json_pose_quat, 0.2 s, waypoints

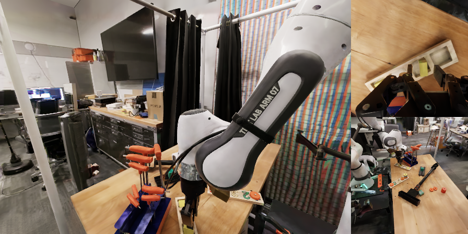R 357 174 58, -2 -1 -100, -39 92 0, 37. Camera 140 457 474, 68 -69 -24, -71 -70 -2
{"arm": {"position": [0.357, 0.174, 0.058], "rotation": [0.009, 0.197, -0.980, 0.002], "gripper": 0.037}}

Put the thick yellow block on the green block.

{"arm": {"position": [0.364, 0.182, 0.057], "rotation": [0.001, 0.201, -0.980, -0.001], "gripper": 0.038}}
